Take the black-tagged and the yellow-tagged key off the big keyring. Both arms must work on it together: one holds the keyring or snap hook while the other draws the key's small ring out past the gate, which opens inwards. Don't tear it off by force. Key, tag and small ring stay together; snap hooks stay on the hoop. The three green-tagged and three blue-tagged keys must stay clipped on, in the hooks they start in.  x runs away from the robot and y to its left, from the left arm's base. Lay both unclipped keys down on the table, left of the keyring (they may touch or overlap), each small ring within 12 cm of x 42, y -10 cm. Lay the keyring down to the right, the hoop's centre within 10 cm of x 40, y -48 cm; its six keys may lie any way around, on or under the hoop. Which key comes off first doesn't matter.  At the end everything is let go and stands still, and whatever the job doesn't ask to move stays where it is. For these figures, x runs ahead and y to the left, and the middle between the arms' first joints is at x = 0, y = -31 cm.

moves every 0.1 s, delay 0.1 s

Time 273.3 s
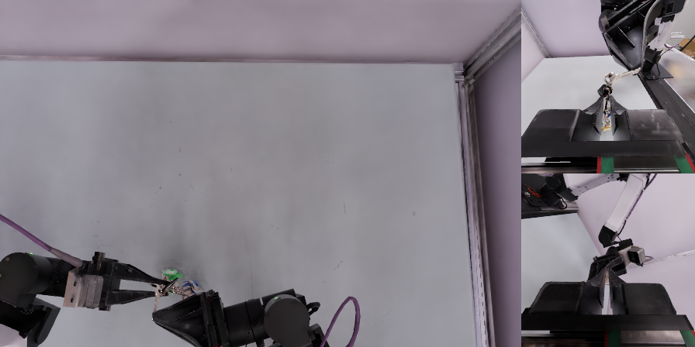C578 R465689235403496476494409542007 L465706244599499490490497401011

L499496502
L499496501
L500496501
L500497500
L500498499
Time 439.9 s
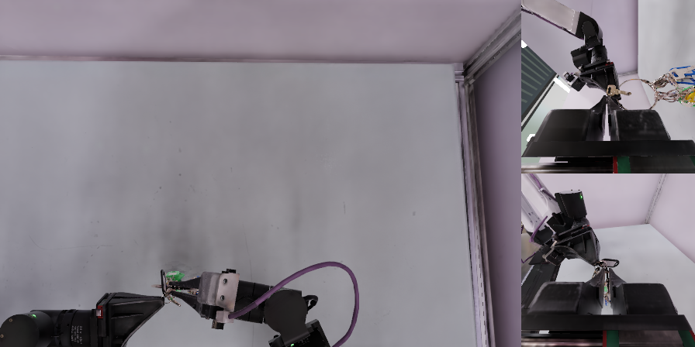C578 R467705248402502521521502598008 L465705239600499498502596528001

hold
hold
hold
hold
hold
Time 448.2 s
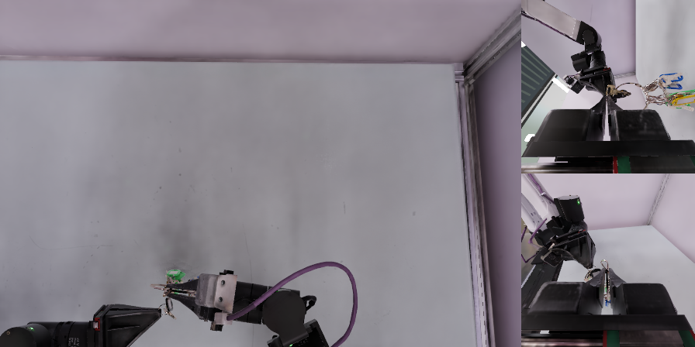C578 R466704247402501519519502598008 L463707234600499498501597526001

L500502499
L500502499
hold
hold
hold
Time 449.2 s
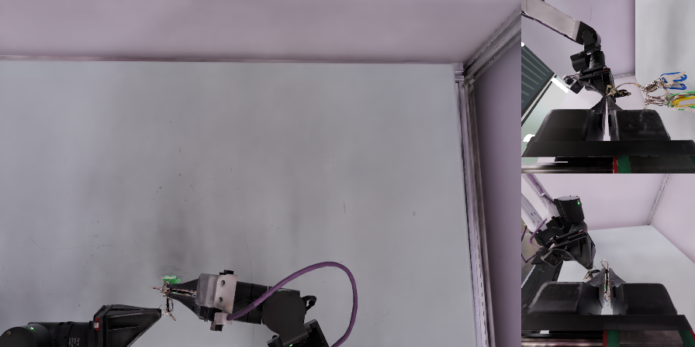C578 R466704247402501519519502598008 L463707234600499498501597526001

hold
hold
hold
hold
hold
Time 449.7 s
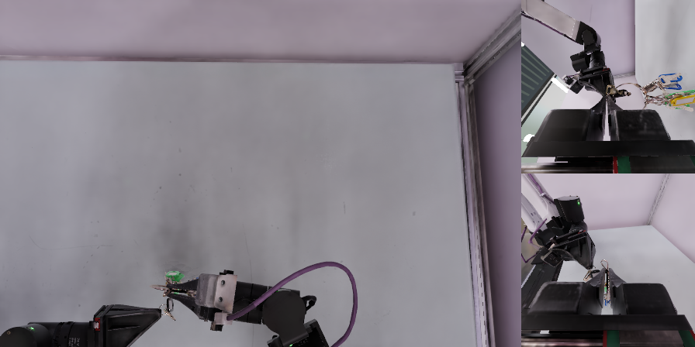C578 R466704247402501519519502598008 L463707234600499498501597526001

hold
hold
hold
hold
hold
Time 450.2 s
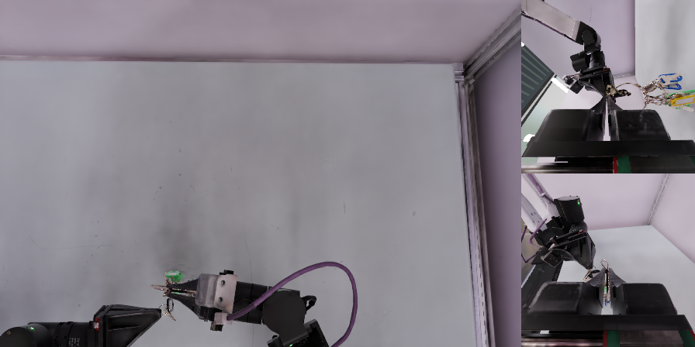C578 R466704247402501519519502598008 L463707234600499498501597526001

hold
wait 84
R500500500501500500505 L497499497497498500505
L493499495494495499500
L489498494487490497500
L486493495483486495500
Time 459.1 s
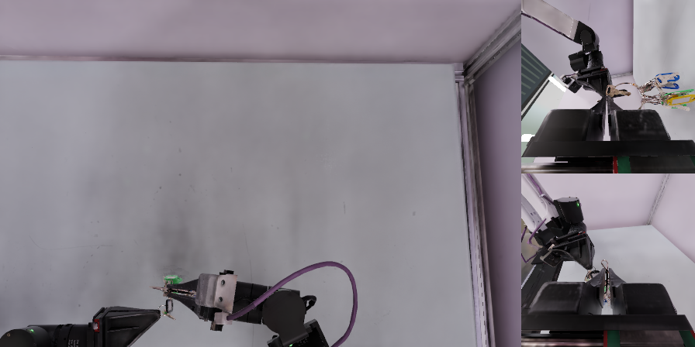C578 R466704247402501519519502598007 L462709233600500500500598522001

R500499500 L481489499481483493500
R500498500 L476487504480481492500
R501497501500501500500 L472490508478479492500
R501496501500502500500 L471495509476479492500
R501494502500503500500 L471502512474480493500
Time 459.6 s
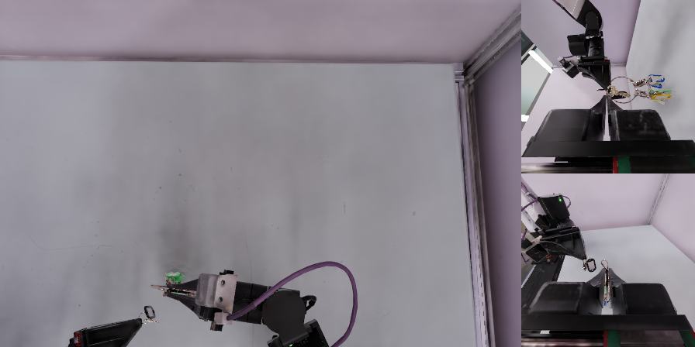C578 R466704247402501519519502598007 L455707230598496519504600501001

R502491502500504500500 L472508516473480494500
R502488503501505500500 L472515523472479494500
R503484504502506500500 L472519527471479494500
R503480504503506501500 L472523531471479494500
R503478505503507501500 L473523533472479493500
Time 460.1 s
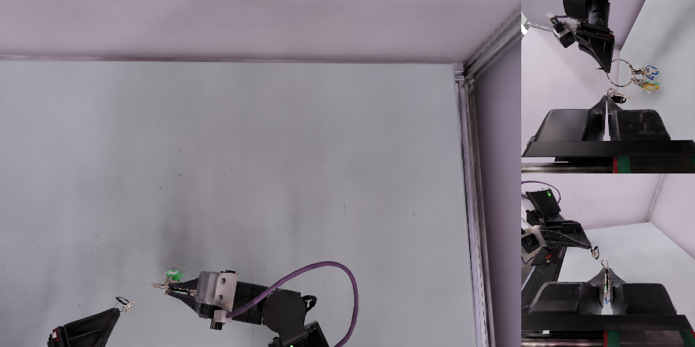C578 R467705248403503522522504597007 L446709235591499541513596475001

R502477506503507501500 L475519534474479493500
R502476506502508501500 L478517536475479492500
R503473507503508501500 L482511536477479492500
R503470508504509501500 L485507536479479491500
R503468509504509501500 L488507533479479491500
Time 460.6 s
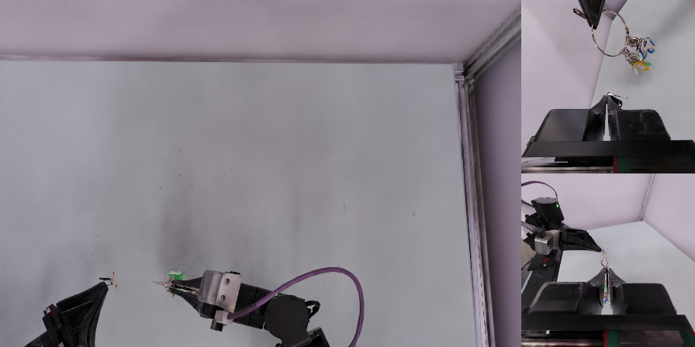C578 R468702249405504530530505595007 L439720245578513561526582449001

R502466510505509502500 L489509531479479491500
R501464510505509502500 L491510529479479491500
R500462509506509502500 L494512527479479491500
R500461508506508502500 L495513526479479491500
R500460508506508502500 L496513525480479491500
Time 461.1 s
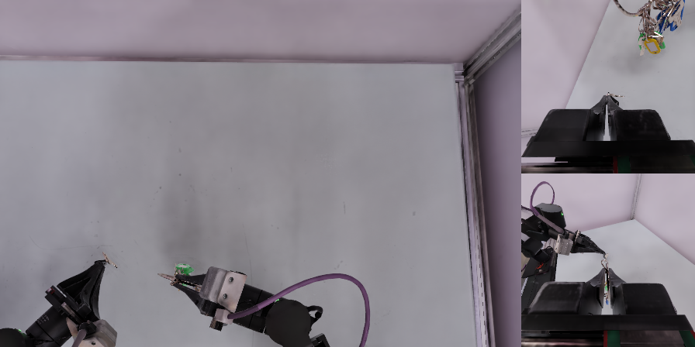C578 R470698251408506539539506592007 L435728254563528573544564437001

R501460508506508502500 L496512524480479491500
R501461508506509502500 L495511523480479491500
R501462507506508502500 L494510521480479491500
R501461507506508503500 L493510519480479491500
R501461507506508503500 L491511518479479491500
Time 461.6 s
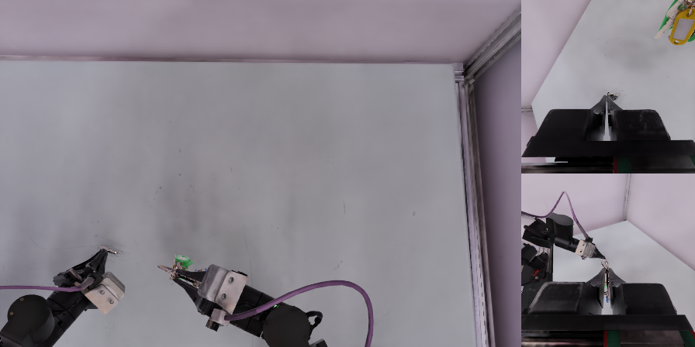C578 R471694253412507547547505588007 L433736261547545575563543435001

R501461506506507503500 L491511517479479492500
R500461505507507503500 L488515513480481493500
R501461504507506503500 L485517511483483494500
R500461504507506503500 L485515508489488496500
R501462503507505503500 L488508510495492496500
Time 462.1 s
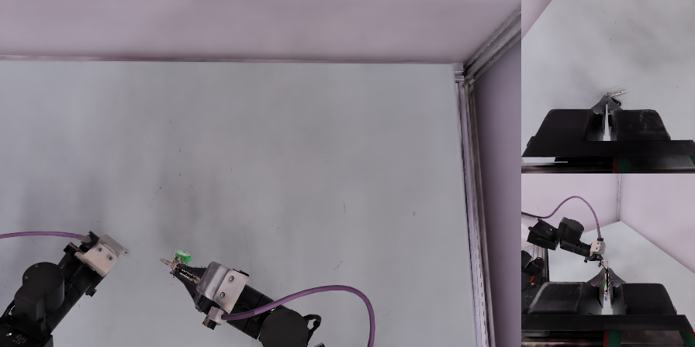C578 R472690255415508553553505584007 L430742265535560572577524442001

R500464502507504503500 L493501510499496497500
R500465501507503503500 L495502509499498497500
R499466501507503503500 L494504509
R499465501508502504500 L493506509
R498464500508502504500 L494506506
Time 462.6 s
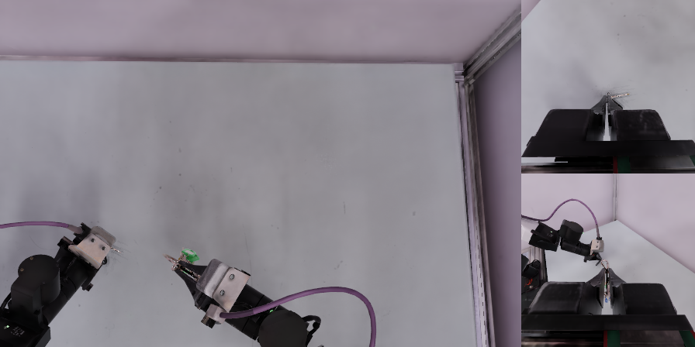C578 R473689256418509556557505582007 L428744267533561572581521445001

R498464500508502504500 L496503506
R498464500508501504500 L498498507
R498464499509501504500 L497498508502501498500
R499464499509501504500 L498498507503501498500
R499465499508501504500 L499498507503501499500
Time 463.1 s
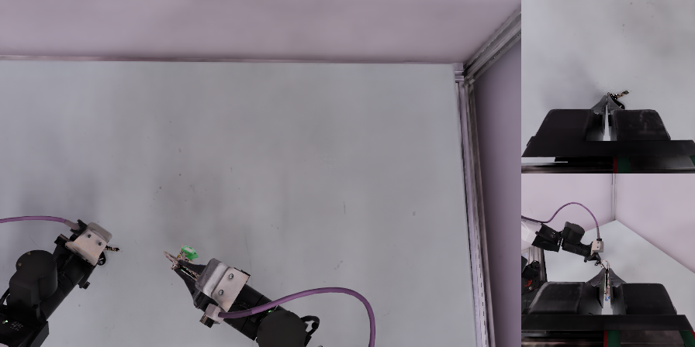C578 R473689256418510557558505582007 L425747268532563570582520446001

R499468499508501504500 L500498506
R499478500506500503500 L500498505
R499493501 L500498505
R499502502 L500498504
R499503502 L500498504
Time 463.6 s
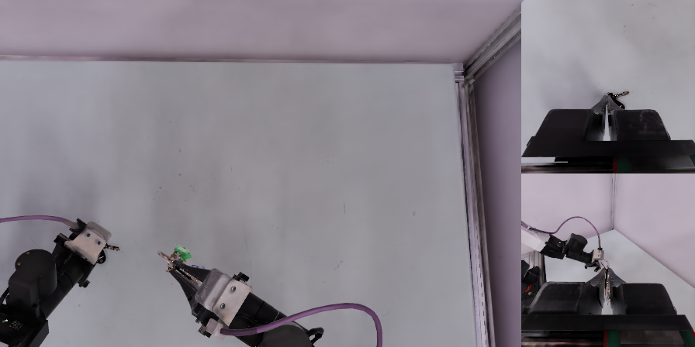C578 R473679256418502558558501582007 L425747268532563571582520446001

R499503502 L501498503
R499504502 L501498502
R499504502 L501498501
R499505501 L501498501
R500506501 L501498501
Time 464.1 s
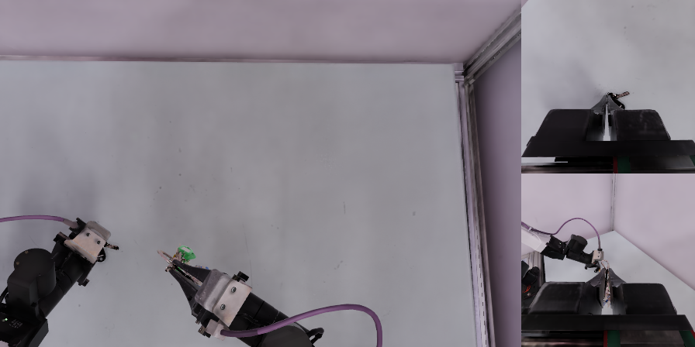C578 R472679256418501558558501582007 L425747269533562571581520445001

R500504500 L500498501
R500503500
R500503500
R500503500
R500502499
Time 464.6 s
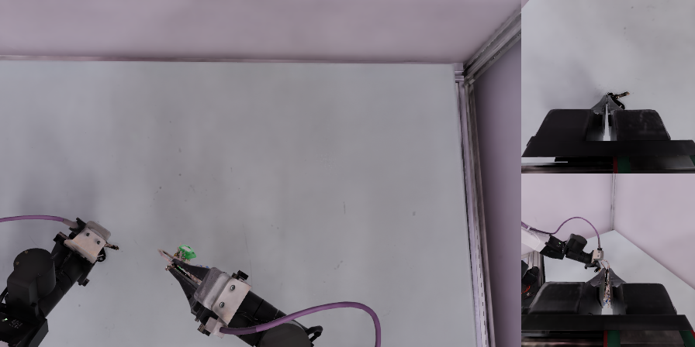C578 R472679256418502558558501582007 L425747269533562571581520445001

R501502499
hold
hold
hold
hold
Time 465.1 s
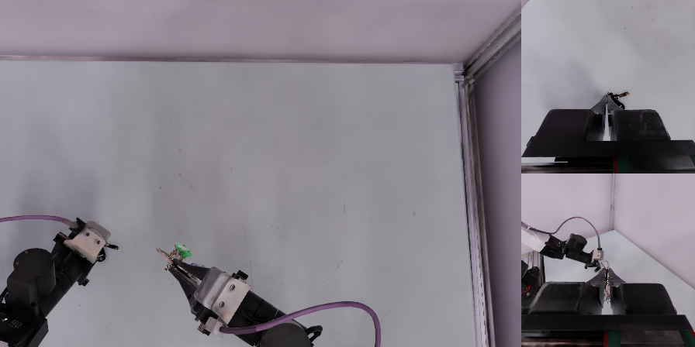C578 R472679256418502558558501582007 L425747269533562571581520445001

hold
hold
hold
hold
hold
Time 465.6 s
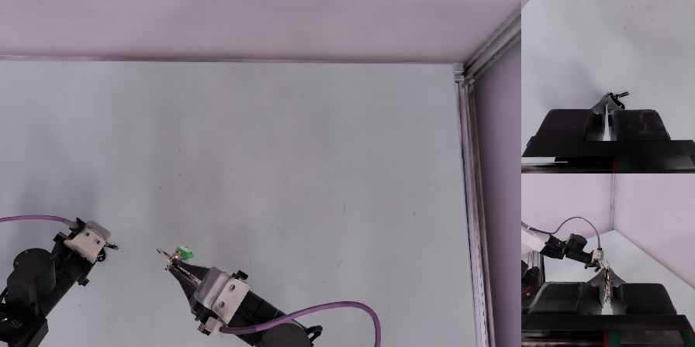C578 R472679256418502558558501582007 L425747269533562571581520445001

hold
hold
hold
hold
hold
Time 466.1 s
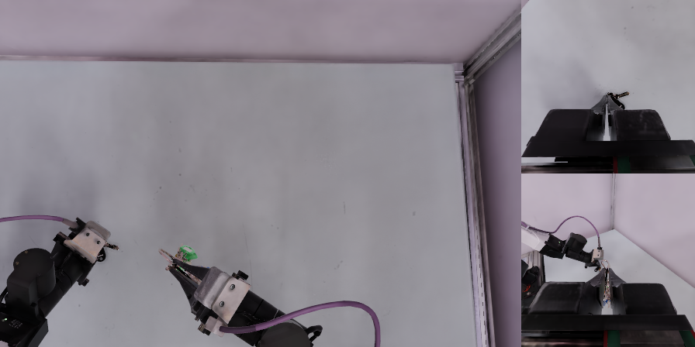C578 R472680256418502558558501582007 L425747269533562571581520445001

hold
hold
hold
hold
hold
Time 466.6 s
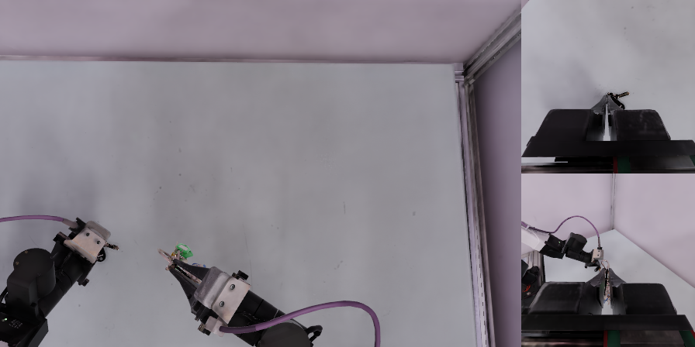C578 R472680256418502558558501582007 L425747269533562571581520445001

hold
hold
hold
hold
hold
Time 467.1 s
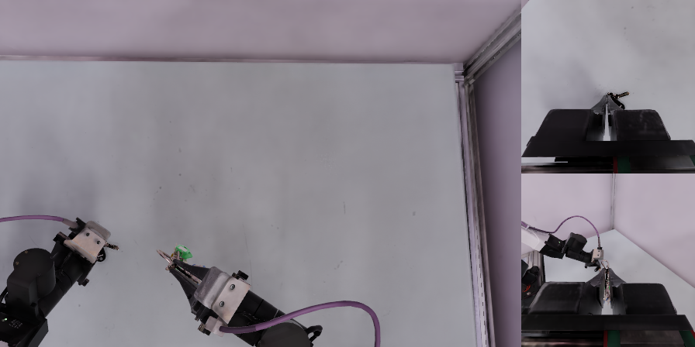C578 R472680256418502558558501582007 L425747269533562571581520445001

hold
hold
hold
hold
hold
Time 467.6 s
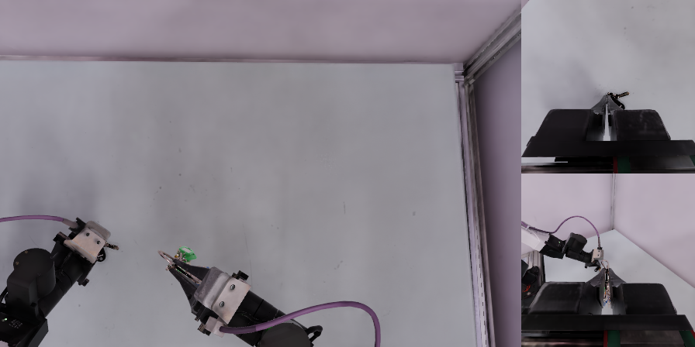C578 R472680256418502558558501582007 L425747269533562571581520445001

hold
hold
hold
hold
hold
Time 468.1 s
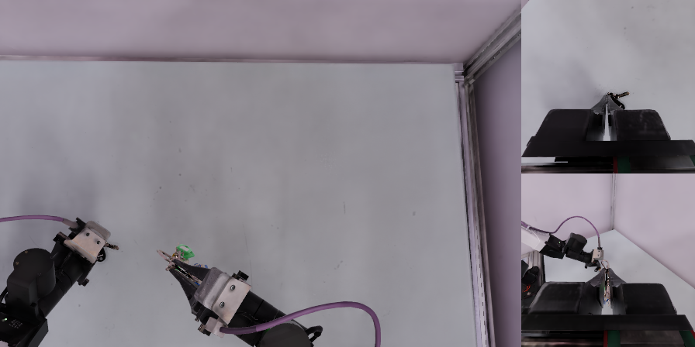C578 R472680256418502558558501582007 L425747269533562571581520445001

hold
hold
hold
hold
hold
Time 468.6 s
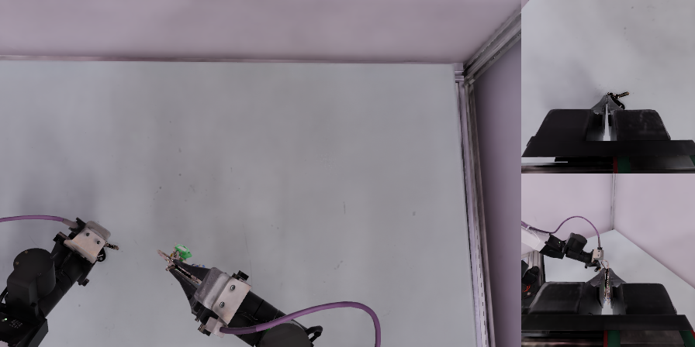C578 R472680256418502558558501582007 L425747269533562571581520445001

hold
hold
hold
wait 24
L501500500500500500515
L500500500500500500515
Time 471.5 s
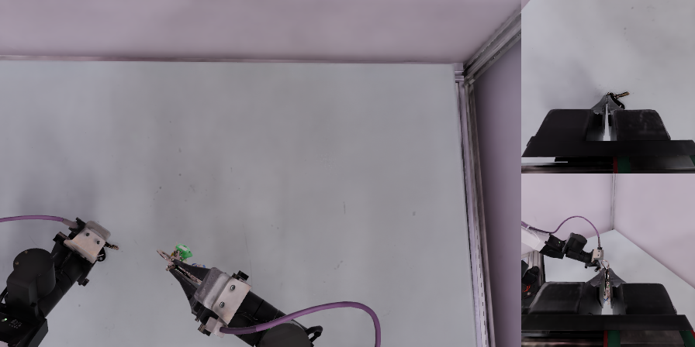C578 R472680256418502558558501582007 L425747269533562572581520445002

L500500500500500500512
hold
hold
hold
hold
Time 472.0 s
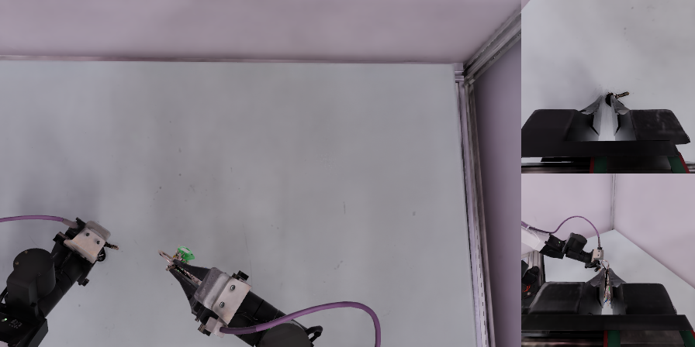C578 R472680256418502558558501582007 L425747269533562572581520445016

L500496498
L500492497
L500493497
L500497496
L500504495497500501500
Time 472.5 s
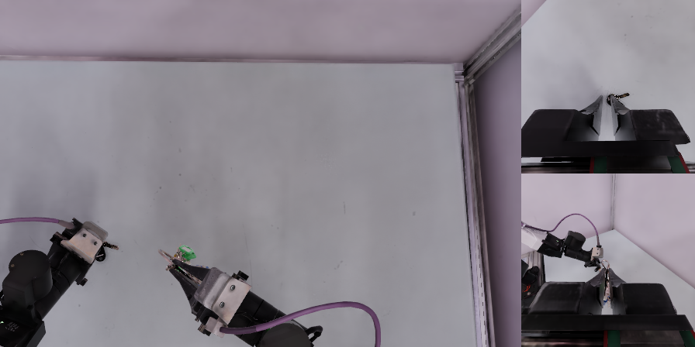C578 R472680256418502558558501582007 L425744270533559573581521446016

L499507494496500501500
L500507495496500501500
L500507495496500501500
L500506496497500501500
L500504498
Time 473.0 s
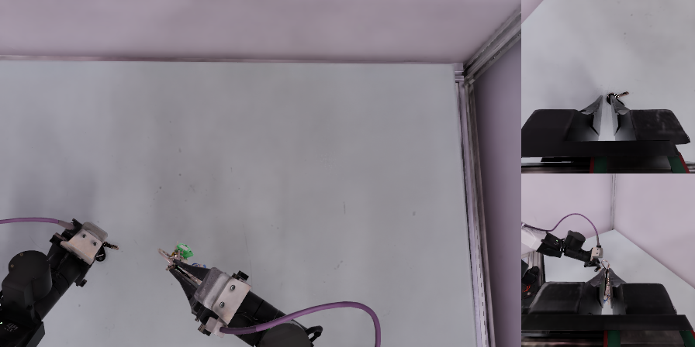C578 R472680256418502558558501582007 L425744269533561572581521445016

L501502499
hold
hold
hold
hold
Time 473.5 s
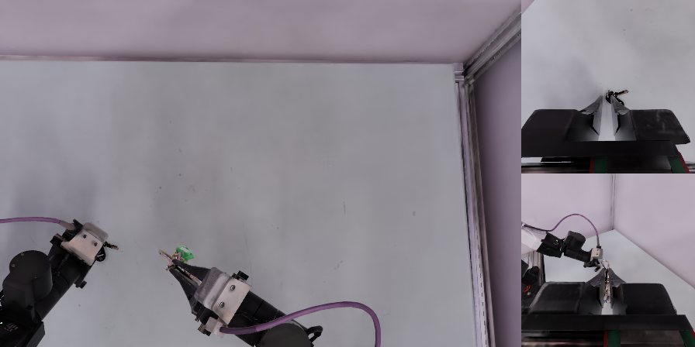C578 R472680256418502558558501582007 L425745268533562571581520445016

hold
hold
hold
hold
hold
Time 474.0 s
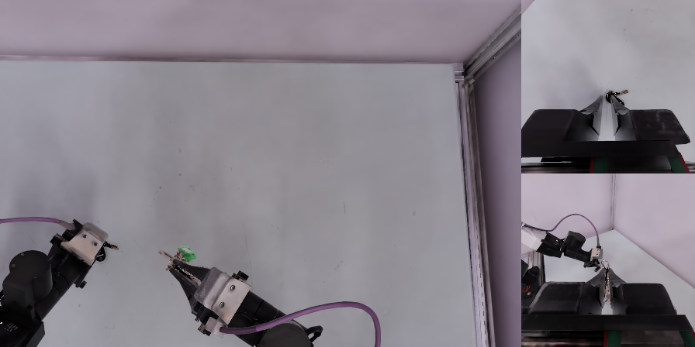C578 R472680256418502558558501582007 L425745268533562572581520445016

hold
L503486491
L505471481
L513461471505500494500
L520453467512499487500
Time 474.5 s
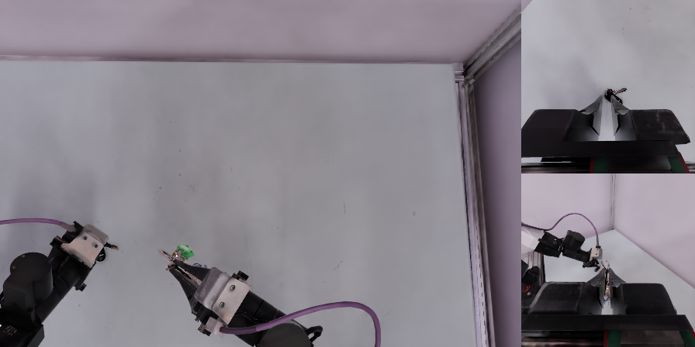C578 R472680256418502558558501582007 L426742266532562571581521445016

L523463464514498483500
L524480462513497483500
L519488473510497486500
L520483478512496485500
L520476480515495483500
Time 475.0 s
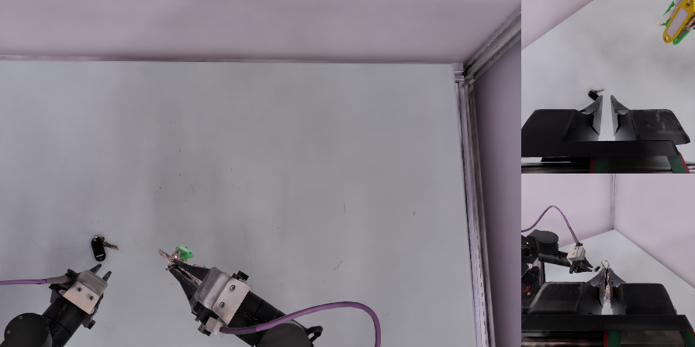C578 R472680256418502558558501582007 L436729253543545578583515446016

L516478482514495484500
L520475480516496483500
L521473483517495481500
L515478487514494484500
L518479489513495485500
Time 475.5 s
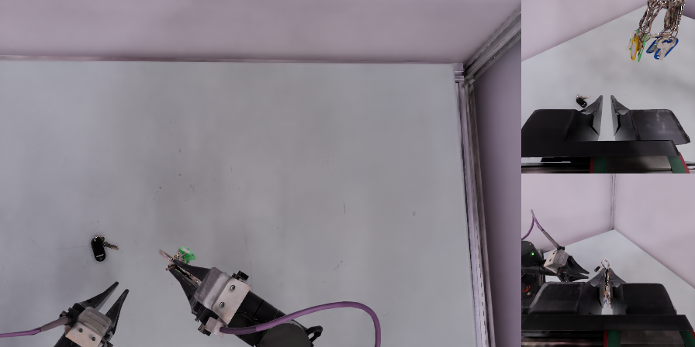C578 R472680256418502558558501582007 L446722244549525584585509448016

L516481495510494487500
L515487495508494489500
L509493495506496493500
L507491498506496493500
L505491500505496493500
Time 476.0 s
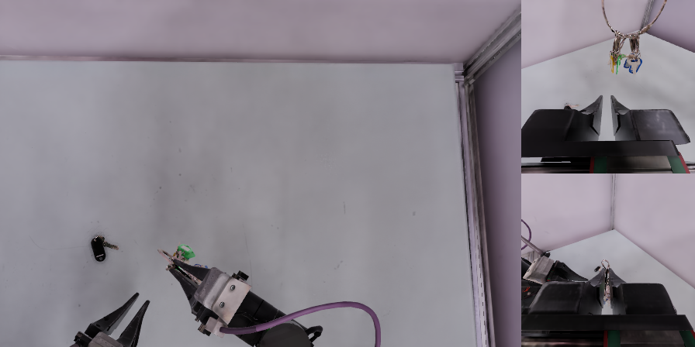C578 R472680256418502558558501582007 L455717241549511586587504450016

L507493500505497494500
L508493499504498495500
L508490499504498494500
L507488500504498494500
L508487500505498494500
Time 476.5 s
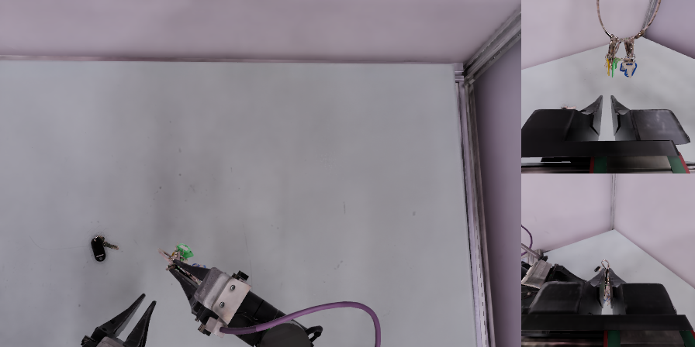C578 R472680256418502558558501582007 L458717240547507588588503452016

L509488500505499494500
L506490501504499495500
L503491501503499496500
L501490502503499496500
L500492501503499497500
